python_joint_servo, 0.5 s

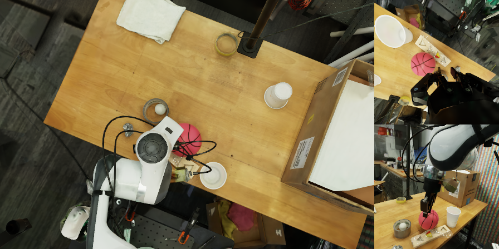R joints 14 -22 0 -148 4 131 -18, 410 109 161, 5 6 -100, -48 88 3, 34. Camera 368 -11 1361, 12 5 -99, 39 -92 0
arm.servo_j([0.238, -0.378, -0.004, -2.584, 0.077, 2.282, -0.318])
arm.gripper.move(0.034)

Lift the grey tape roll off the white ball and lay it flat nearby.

arm.servo_j([0.291, -0.123, 0.041, -2.353, 0.050, 2.268, -0.418])
